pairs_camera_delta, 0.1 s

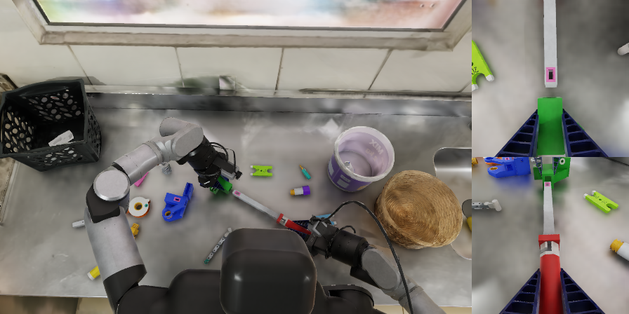R 182 220 1154, -75 -24 62, 53 -77 36, 24. L -36 93 1200, 44 59 68, -52 78 -35, 28. Camera 1181, 1 -40 -92

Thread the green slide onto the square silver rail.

R: grip=-24 | L: position x=+5 y=+5 z=+1 rotation rx=-0.9 ry=+1.0 rz=+0.1 grip=-28
